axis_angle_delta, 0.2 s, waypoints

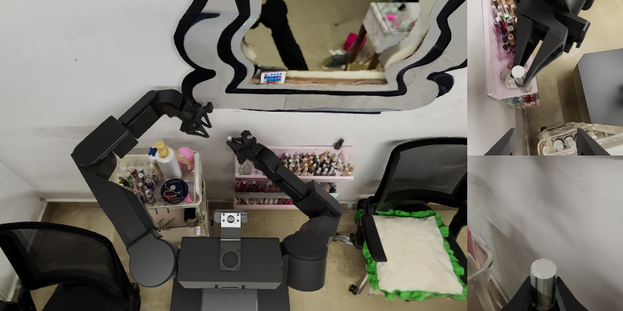R 472 6 295, 61 77 -18, 78 -62 -1, 16. L 454 89 390, -10 -64 -77, -99 16 0, 42. Camera -171 -1 1218, 53 -1 -85, 1 -100 1

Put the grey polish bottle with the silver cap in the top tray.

right position: -0.9 2.7 3.2; rotation: 0.00 -0.03 1.00 14.9; gripper: 0.1
left position: 0.1 -1.2 -0.7; rotation: 0.08 -0.29 -0.95 0.9; gripper: 4.1
